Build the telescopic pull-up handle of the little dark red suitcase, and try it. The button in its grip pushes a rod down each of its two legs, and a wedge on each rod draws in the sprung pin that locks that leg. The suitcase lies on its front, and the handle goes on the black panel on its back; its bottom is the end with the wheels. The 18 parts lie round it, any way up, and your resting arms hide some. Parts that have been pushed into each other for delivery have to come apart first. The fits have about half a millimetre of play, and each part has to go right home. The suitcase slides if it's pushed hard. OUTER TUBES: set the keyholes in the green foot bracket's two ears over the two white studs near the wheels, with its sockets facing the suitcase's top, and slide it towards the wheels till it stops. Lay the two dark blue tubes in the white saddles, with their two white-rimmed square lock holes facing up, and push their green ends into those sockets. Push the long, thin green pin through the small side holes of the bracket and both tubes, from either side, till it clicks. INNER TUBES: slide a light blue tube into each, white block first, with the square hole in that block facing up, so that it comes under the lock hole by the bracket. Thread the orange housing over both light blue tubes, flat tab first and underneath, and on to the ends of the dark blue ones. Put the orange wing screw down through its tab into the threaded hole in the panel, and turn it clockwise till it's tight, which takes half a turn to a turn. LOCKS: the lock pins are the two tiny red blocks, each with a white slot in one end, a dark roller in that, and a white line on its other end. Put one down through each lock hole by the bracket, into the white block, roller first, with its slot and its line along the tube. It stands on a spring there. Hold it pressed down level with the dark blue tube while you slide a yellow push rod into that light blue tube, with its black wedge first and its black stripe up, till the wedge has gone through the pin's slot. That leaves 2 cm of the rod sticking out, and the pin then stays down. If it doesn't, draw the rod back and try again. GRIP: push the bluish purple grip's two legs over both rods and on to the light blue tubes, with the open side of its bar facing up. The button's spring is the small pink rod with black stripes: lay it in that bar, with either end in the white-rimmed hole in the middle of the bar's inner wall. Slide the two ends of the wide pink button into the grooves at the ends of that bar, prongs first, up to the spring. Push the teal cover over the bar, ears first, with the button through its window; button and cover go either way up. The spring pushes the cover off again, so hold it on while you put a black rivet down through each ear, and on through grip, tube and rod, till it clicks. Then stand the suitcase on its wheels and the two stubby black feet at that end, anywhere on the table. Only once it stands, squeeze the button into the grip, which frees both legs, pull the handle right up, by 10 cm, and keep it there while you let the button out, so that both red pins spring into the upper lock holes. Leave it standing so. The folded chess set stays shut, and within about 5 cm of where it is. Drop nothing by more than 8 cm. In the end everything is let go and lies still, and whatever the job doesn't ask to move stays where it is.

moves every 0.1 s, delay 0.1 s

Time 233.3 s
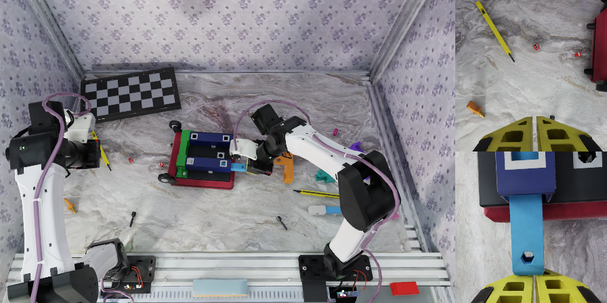C559 R515721364459591502511503599000 L414679352499588547600499504000

R495500506
R497501505
R498502505
R498502505
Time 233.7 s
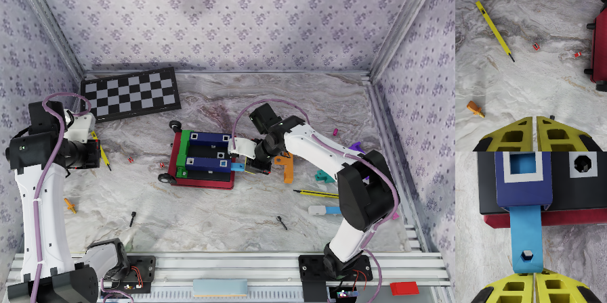C559 R514721365458591502512503599000 L414679352499588547600499504000

R499502504
R499502504
R499501503
R499501503
hold
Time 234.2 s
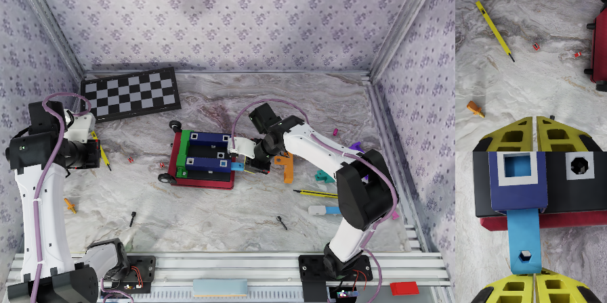C559 R513721366458591503512502599000 L414679352499588547600499504000

hold
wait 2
R507493502500502500500 L516499500503503495540
R514485503499504501500 L533498500505506489540
R523474502499508501500 L556499500507510483537
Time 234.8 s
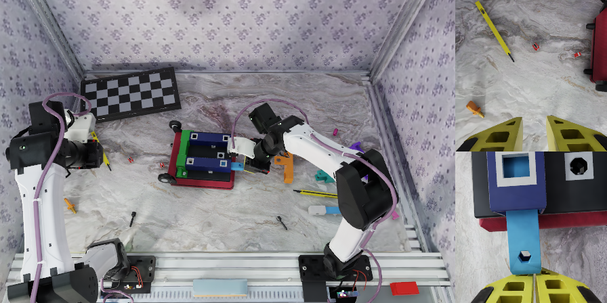C559 R513721366458591503512502599000 L416680351501588547600498502038

R530464498499512501500 L572498501509512478513
R547457490498522500500 L579499502508513476507
R559454483498531499500 L579500503507513475500
R572456480498539498500 L579501503506513477500
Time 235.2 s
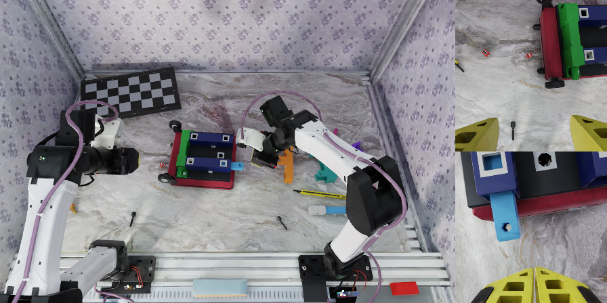C559 R520712369456589511526501597000 L437681350523584549597482485051

R580466475495545496500 L579501502505514478500
R582474473493547496500 L581501501506516480500
R582477473492548497500 L582502501507517481500
R581477472492548497500 L584506501507518483500
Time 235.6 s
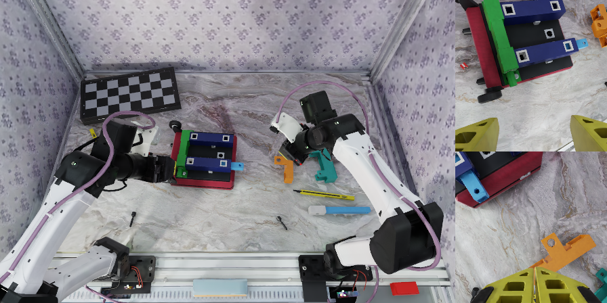C559 R544695367465587534568499573000 L465686347548577542586466463051

R580477471493548498500 L584508501507519484500
R573475472494545499500 L584509501509520486500
R568471474497543499500 L584509500510521486500
R557474475498537499500 L585511498512523487500
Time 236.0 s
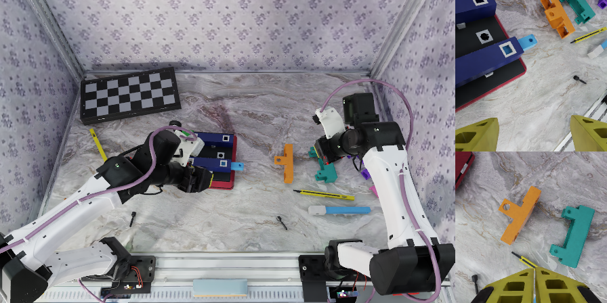C559 R565688363481588543592502538000 L486693345561572533574462445051

R549479475498532499500 L585513496514524487500
R537486477498524499500 L584515494516525488500
R530489479498519499500 L583515493518527488500
R519493481498512498500 L582517492520528488500
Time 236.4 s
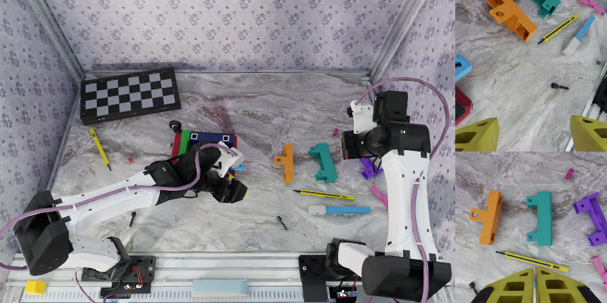C559 R579681361494588547600504507000 L514706342572567520555464425051

R512494483498508498500 L582516492522529488500
R507496485499505498500 L583511492525529486500
R506497486499504498500 L585506493527530484500
R506497486499503497500 L579504494527528484500
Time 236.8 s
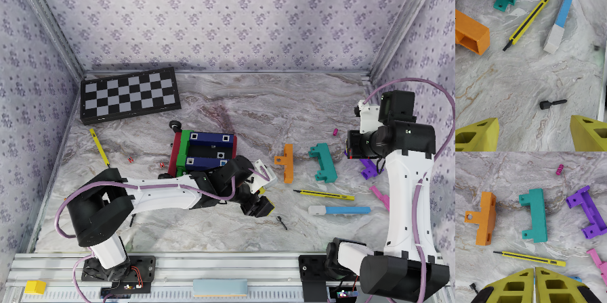C559 R580680360495588547600504503000 L535721338577564509531476408051

R506497486499503497500 L572505494526526485500
R505498488499503498500 L559504496522522487500
R504499492 L550503498519518488500
R502501496 L538501499514513490500
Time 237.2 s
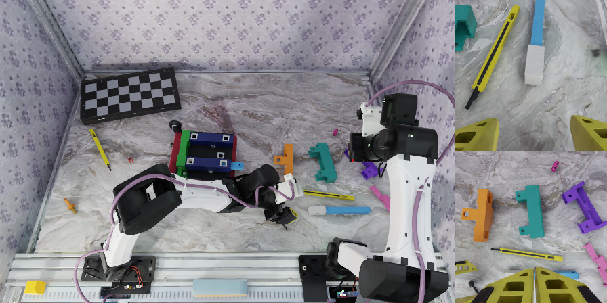C559 R582679357498588547600502501000 L551728337581558504511491401051

L531501499509508491500
L522497498506506492500
L517493498504505493500
L514490498503504494500
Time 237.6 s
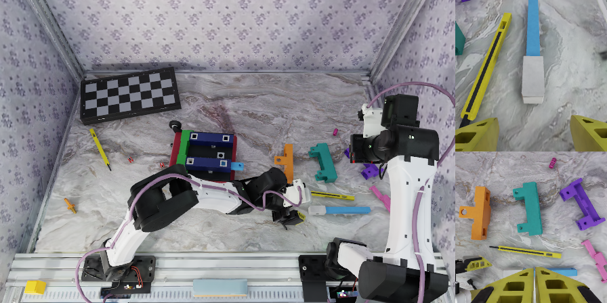C559 R582679356499589546600502500000 L556732338583556503505497400051

L513489498503504494500
L512490498502504494500
L511491497502504495500
L509493497502503496500
